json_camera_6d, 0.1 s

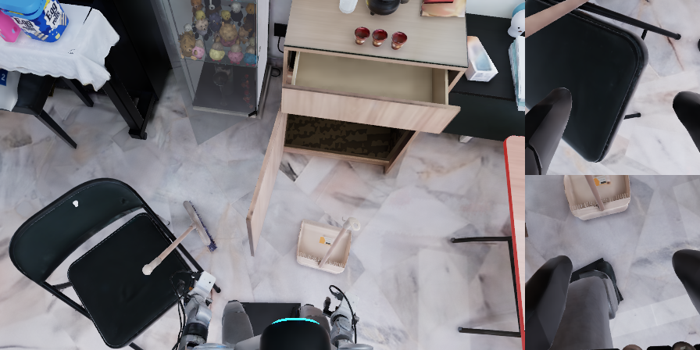R 255 442 1254, 15 -7 99, 92 39 -11, 69. L -234 373 1211, -28 0 96, 80 56 23, 69. Camera 1869, -1 -37 -93
{"right": {"position": [0.255, 0.442, 1.254], "rotation": [0.371, -0.920, -0.127, 0.916, 0.385, -0.113], "gripper": 0.069}, "left": {"position": [-0.234, 0.373, 1.211], "rotation": [0.534, -0.831, 0.157, 0.798, 0.556, 0.234], "gripper": 0.069}}

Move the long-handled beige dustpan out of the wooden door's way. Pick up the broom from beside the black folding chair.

{"right": {"position": [0.260, 0.421, 1.248], "rotation": [0.351, -0.919, -0.178, 0.924, 0.371, -0.095], "gripper": 0.069}, "left": {"position": [-0.239, 0.366, 1.203], "rotation": [0.593, -0.782, 0.194, 0.740, 0.623, 0.254], "gripper": 0.069}}
